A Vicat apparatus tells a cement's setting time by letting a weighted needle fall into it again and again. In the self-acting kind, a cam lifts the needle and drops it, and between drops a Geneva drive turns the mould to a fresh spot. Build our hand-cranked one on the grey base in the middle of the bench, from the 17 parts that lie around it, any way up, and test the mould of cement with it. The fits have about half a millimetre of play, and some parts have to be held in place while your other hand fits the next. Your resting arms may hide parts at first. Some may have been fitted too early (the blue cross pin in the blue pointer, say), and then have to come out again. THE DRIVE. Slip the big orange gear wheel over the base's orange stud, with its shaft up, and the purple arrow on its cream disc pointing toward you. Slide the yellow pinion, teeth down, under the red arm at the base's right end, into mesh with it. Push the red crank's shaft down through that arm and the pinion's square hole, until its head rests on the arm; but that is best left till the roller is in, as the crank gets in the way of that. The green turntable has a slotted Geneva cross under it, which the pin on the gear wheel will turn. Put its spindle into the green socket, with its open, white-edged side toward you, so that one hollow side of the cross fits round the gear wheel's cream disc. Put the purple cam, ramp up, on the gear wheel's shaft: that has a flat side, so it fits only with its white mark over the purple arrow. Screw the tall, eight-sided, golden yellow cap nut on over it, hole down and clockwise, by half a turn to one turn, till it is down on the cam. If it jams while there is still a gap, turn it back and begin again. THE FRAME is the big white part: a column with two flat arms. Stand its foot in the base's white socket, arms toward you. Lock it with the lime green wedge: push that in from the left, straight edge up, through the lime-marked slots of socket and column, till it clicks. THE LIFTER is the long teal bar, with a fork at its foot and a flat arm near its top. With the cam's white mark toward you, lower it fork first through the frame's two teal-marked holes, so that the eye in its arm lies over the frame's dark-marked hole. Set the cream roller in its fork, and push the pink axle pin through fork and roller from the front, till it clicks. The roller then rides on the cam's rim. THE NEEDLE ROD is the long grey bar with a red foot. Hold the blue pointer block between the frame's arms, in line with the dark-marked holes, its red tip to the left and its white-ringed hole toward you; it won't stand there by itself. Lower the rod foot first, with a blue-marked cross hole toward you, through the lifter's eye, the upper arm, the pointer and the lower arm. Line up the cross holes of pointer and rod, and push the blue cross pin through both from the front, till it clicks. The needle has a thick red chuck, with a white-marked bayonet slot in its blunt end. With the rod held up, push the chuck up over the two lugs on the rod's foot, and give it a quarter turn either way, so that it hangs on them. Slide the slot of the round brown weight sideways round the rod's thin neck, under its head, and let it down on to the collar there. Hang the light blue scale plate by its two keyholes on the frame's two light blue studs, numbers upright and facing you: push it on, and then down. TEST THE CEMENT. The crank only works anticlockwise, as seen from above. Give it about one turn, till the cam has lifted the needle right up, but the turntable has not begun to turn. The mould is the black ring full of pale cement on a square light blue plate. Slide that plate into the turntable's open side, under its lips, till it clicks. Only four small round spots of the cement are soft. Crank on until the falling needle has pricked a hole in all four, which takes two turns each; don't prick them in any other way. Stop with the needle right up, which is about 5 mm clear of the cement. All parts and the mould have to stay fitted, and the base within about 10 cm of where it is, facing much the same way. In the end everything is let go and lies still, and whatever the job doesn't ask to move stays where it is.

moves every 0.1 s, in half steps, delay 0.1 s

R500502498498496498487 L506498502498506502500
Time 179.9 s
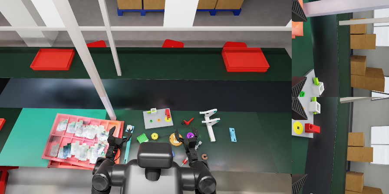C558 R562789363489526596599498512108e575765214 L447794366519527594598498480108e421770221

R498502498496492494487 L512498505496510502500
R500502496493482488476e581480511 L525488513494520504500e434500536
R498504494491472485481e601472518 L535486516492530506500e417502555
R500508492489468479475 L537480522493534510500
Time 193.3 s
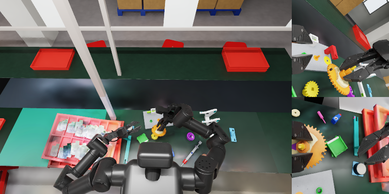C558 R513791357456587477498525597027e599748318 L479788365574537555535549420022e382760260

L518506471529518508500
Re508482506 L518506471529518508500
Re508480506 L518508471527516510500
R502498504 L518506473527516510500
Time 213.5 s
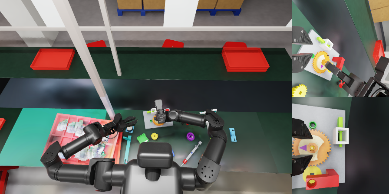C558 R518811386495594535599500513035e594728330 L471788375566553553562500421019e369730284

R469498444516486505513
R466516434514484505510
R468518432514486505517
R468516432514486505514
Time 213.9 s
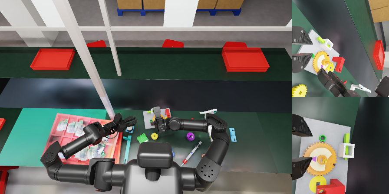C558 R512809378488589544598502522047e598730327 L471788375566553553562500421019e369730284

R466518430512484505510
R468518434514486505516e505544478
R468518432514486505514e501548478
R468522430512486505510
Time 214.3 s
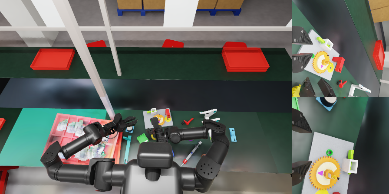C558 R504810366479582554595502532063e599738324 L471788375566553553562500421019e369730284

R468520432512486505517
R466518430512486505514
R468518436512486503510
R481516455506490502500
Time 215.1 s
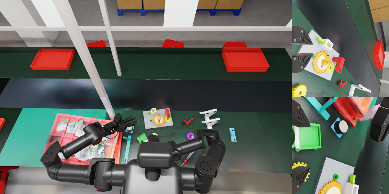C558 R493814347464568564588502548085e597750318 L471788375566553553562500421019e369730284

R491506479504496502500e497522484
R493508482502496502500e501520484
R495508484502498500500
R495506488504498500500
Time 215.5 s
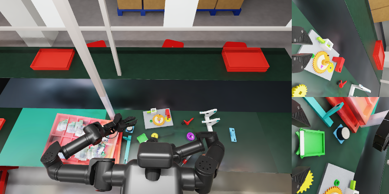C558 R490815342461566564586501551085e596754316 L471788375566553553562500421019e369730284

R493508484
R495508486502498500500
R498504492
R504506496
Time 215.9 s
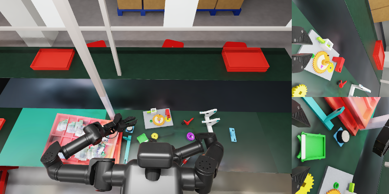C558 R488815340460564565585500552085e595756315 L471788375566553553562500421019e369730284

R502504498
R502504498
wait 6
R496502506
R493506512
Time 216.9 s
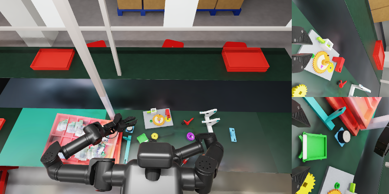C558 R489816339460564565585500552085e595756315 L471788375566553553562500421019e369730284

R484510527
R478516537
R478516539
R480518533
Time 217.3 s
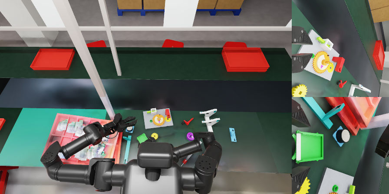C558 R486819343460564565585500553085e592756317 L471788375566553553562500421019e369730284

R484516527
R485516523
R491510513
R496502504
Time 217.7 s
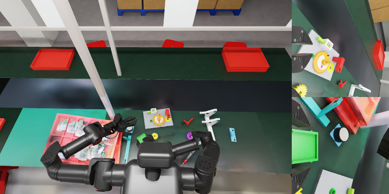C558 R483822349460564565585500552085e589757318 L471788375566553553562500421019e369730284

R498500500498500500460
R498498500498500500460
R498496500500498500460e504504494
R498496500500498500460e504506494
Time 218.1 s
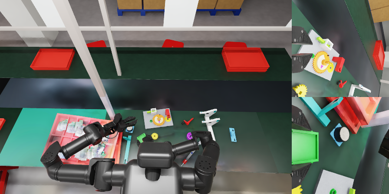C558 R483823350460565565585500553070e589757318 L471788375566553553562500421019e369730284

R500500500500500500460
R500500500500500500460
R500494500
R500490500
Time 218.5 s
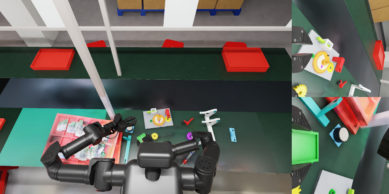C558 R482823350460565565585500553070e589758317 L471788375566553553562500421019e369730284

R500474502
R502462504
R500448504
R500444504
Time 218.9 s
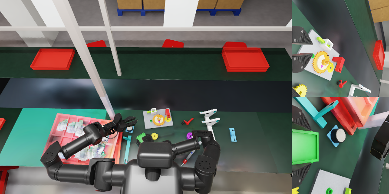C558 R482817349460565564585500553070e590756319 L471788375566553553562500421019e369730284

R498462504
R500486504
hold
hold
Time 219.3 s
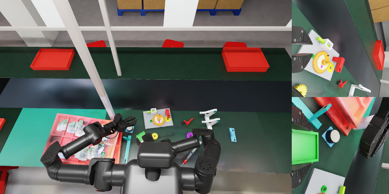C558 R482812349460565565585500553070e590754320 L471788375566553553562500421019e369730284

hold
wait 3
R505500514500504500490
R510502525500508500490
R523506547500514500490
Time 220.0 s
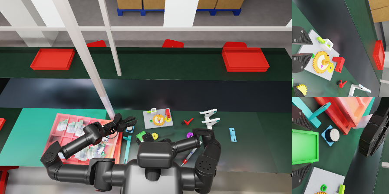C558 R483811351461565565586500551070e590754320 L471788375566553553562500421019e369730284

R530508560498518500490
R527508556498516500490
R524506559500516500490
R528506564500518500490
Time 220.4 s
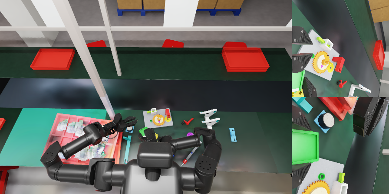C558 R488813362468565569591500542070e591753320 L471788375566553553562500421019e369730284

R528506566500518502490e500508494
R528506566500518502490e498510494
R532510564498520500490
R528508560500518500490
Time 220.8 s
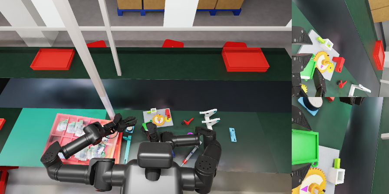C558 R494815375477566572596501529070e591754320 L471788375566553553562500421019e369730284

R514502537500512500490
R512504529500510500490
R510502531500508500490
R512504531500508500490
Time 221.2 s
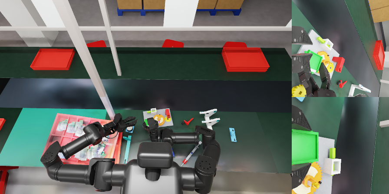C558 R498815382483566574598501521070e589754320 L471788375566553553562500421019e369730284

R508500526500506502490
R505500520500506502490
R505500518
R505502514498504500490
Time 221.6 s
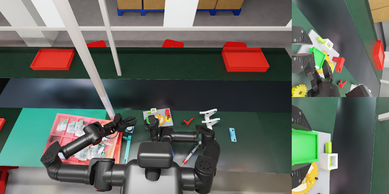C558 R500816388487566574599501516070e589754321 L471788375566553553562500421019e369730284

R505502514
R503498516500504500490
R503500514e494508496
R500500508e496508496
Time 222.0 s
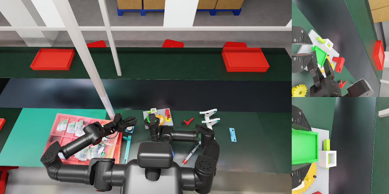C558 R502816391489566574599501514070e588754321 L471788375566553553562500421019e369730284

hold
hold
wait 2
R498506500
R498510500500502500490
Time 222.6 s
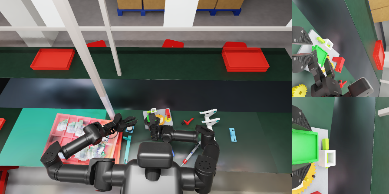C558 R502817391489566574599501513070e588755321 L471788375566553553562500421019e369730284

R498514500
R498516498
R500512498
R500506498
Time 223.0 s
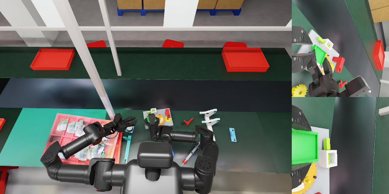C558 R502819391490566574599501512070e587756320 L471788375566553553562500421019e369730284

hold
hold
R500506498
R498512498
R500512500
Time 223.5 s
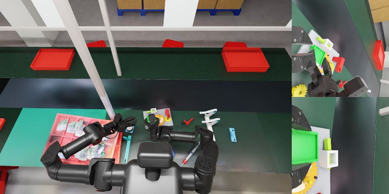C558 R502820391490566574599501512070e587756320 L471788375566553553562500421019e369730284

R500512500
R500512500
R500510500
R500504500
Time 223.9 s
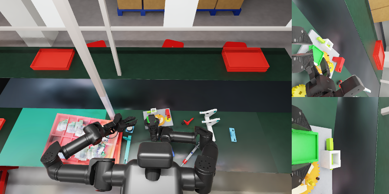C558 R501822391490566574599501512070e586757320 L471788375566553553562500421019e369730284

hold
hold
hold
R500502500500500500514
R500502500500500500510
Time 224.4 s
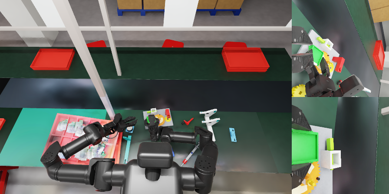C558 R501823391490566574599501512071e586757320 L471788375566553553562500421019e369730284

R500502498500500500508
hold
hold
hold
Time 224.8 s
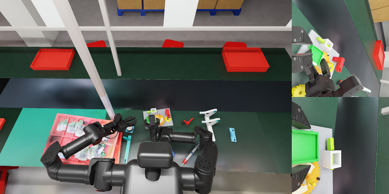C558 R501823391490566574599501512079e586757319 L471788375566553553562500421019e369730284

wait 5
R502494494
R503486488
R506474472
R508462459
R525466456500488498500
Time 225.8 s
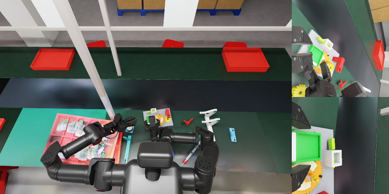C558 R502819387490566574599501512079e589756319 L471788375566553553562500421019e369730284

R546476459498476496500
R570490470496472492500
R573496478496468492500
R550498493498480496500
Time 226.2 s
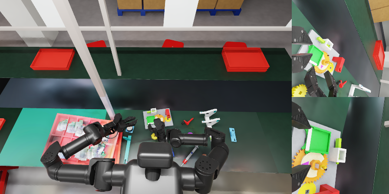C558 R509815379481568571596499527079e601750315 L471788375566553553562500421019e369730284

R552498495500482494500
R557500483498470494500
R554500493498482494500
R554498493498482494500
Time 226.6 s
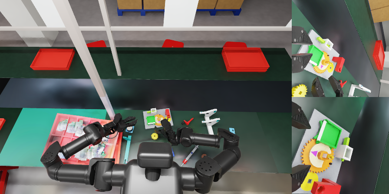C558 R519816375469570564589497546079e615740308 L471788375566553553562500421019e369730284

R555500483496470494500e549460447
R556500495498484494500e536474458
R552498495498482494500
R557502481496468494500
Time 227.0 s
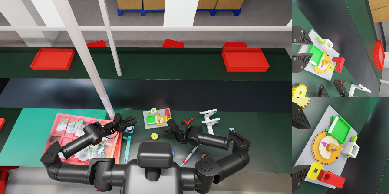C558 R530816372461573556579495561079e623733299 L471788375566553553562500421019e369730284

R556500497500484494500
R554500495500484494500
R557502483496470494500
R556502495498484494500
